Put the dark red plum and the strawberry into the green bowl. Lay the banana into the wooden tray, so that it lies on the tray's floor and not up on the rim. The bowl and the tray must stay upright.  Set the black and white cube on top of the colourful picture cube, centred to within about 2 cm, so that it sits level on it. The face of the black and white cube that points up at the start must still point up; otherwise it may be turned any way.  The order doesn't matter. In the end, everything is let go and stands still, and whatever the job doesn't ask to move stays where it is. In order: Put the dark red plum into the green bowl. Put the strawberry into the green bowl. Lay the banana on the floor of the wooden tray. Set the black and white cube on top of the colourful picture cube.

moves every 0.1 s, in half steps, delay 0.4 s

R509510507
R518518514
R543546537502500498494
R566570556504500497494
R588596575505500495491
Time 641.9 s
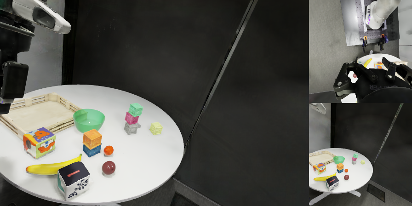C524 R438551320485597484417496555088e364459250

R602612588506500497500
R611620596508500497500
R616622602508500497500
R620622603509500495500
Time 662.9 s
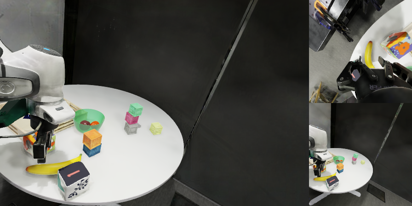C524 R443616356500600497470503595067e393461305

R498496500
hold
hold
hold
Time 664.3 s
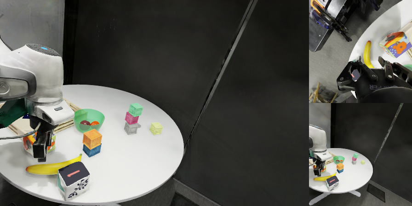C524 R442616357500600502470499595067e394462305

R516572512
R514548512498500500460
R512532513500500500460
R509520511500500500460
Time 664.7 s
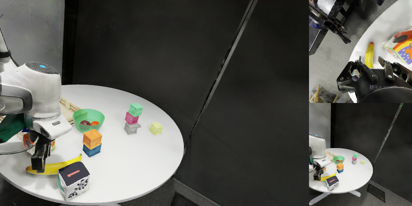C524 R442628356500600501472499596067e399467315

R507516509500500500460
R507514507498500500460
R505516507498500502467
R505516507498500502469
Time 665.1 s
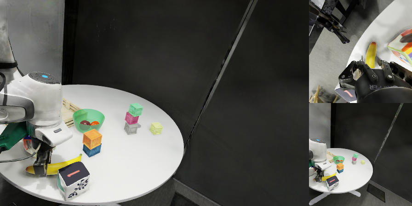C524 R443634356500600500472500596048e402472319

R505516505498500502469
R503516504498500502469
R503516504
R502516502
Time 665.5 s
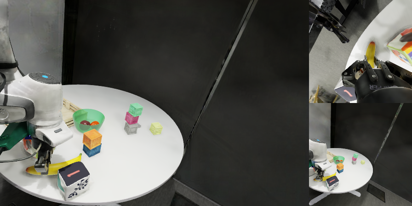C524 R444634357501600501472499596032e403472319

R500516502
R500516500
R498502500
R498488498
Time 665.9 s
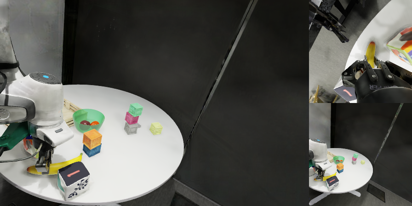C524 R444634357501600501472499596031e403472319

R498450498
R498410498
R494360503
R483320508
R448324535
R416342555
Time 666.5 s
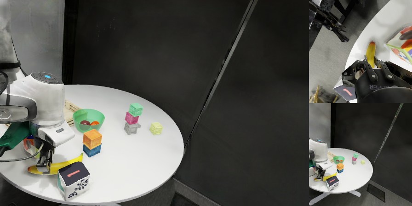C524 R445633357500600500472500596031e402471318

R388404581
R376458599
R375504609
R382528618494502499490
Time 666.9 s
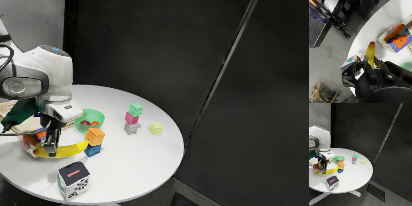C524 R446613362501600500471500596031e393462307

R391540625494504499490
R396544633494506499490
R399544636496506499490
R399544638496506499490
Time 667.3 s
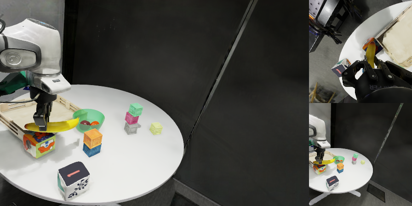C524 R428604377500600503470497595031e387459302

R399538638496506499490
R397532640494506499490
R404524632494506499490
R411516625496506499490
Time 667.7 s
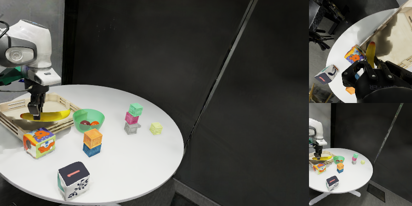C524 R412610396500600502469498595031e383465315

R436510595496506499490
R455506570496506499490
R477502539496506499490
R490500519496506499490
